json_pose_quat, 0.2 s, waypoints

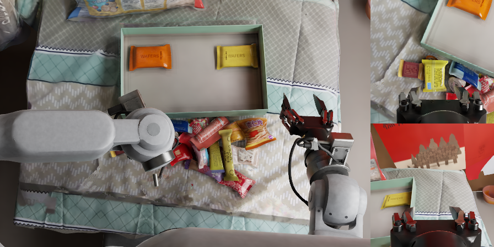R 431 -233 112, 82 12 -56, 6 -99 -12, 69. L 307 103 69, 13 6 -99, 49 -87 1, 68. Camera 117 9 1176, 21 1 -98, 7 -100 0
{"right": {"position": [0.431, -0.233, 0.112], "rotation": [0.070, -0.883, 0.001, -0.463], "gripper": 0.069}, "left": {"position": [0.307, 0.103, 0.069], "rotation": [0.012, -0.965, -0.251, -0.069], "gripper": 0.068}}

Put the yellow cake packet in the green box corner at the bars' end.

{"right": {"rotation": [0.069, -0.884, 0.001, -0.463]}, "left": {"position": [0.307, 0.105, 0.068], "rotation": [0.015, -0.966, -0.249, -0.071], "gripper": 0.067}}
